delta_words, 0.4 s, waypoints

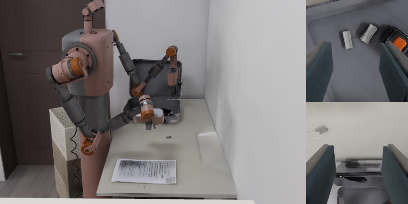R -10 744 1678, 9 74 66, -99 1 13, 32. L 135 735 2171, 2 100 -1, -33 0 -94, 33. Camera 879, 0 34 94, 100 0 0

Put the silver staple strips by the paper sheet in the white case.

R right 0 close 1 L right 33 up 5 near 122 cw 39 tipright 3 open 1
